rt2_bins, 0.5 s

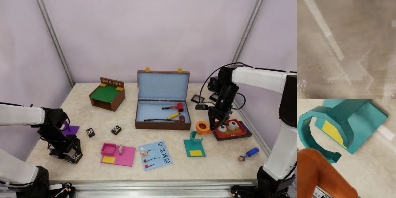R 229 -264 134, -40 25 -88, 50 -75 -44, 13. L 159 345 17, -12 -36 -93, 95 -31 -1, 44. Camera -172 28 638, 76 -1 -65, -1 -100 1

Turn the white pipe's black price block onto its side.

0 127 128 128 127 129 129 255 128 128 128 128 128 128 255
